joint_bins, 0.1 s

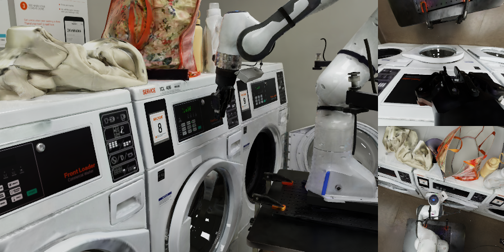R joints -4 -36 3 -164 -5 139 10, 367 -27 -97, 16 -10 -98, 17 98 -8, 30. Camera 25 1133 146, 36 -91 -23, -93 -37 0

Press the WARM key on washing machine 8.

127 135 128 127 127 142 130 1
